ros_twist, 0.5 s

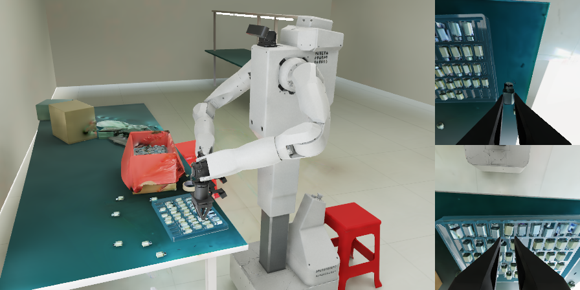R 438 88 53, 0 1 -100, -4 100 1, 24. L 540 346 120, 0 0 -100, -5 100 0, 19. Camera 962 1702 951, -32 -88 -34, -94 34 0

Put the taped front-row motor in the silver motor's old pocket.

right_twist: {linear: {x: -0.001, y: 0.003, z: -0.032}, angular: {x: 0.00, y: 0.00, z: 0.03}}
right_gripper: {position: 0.025}
left_twist: {linear: {x: 0.002, y: 0.002, z: 0.001}, angular: {x: 0.00, y: 0.00, z: -0.01}}
left_gripper: {position: 0.012}
